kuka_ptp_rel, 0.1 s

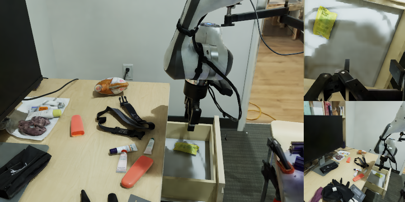R joints -36 37 -1 -131 36 172 -87, 384 -336 11, 10 0 -100, -26 96 -2, 66. Camera 315 563 631, 18 -84 -51, -98 -21 0

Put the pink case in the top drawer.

PTP_REL {A1 1.87, A2 -1.41, A3 -0.28, A4 -1.32, A5 -1.54, A6 -0.10, A7 -0.21}
GRIP(66.1)
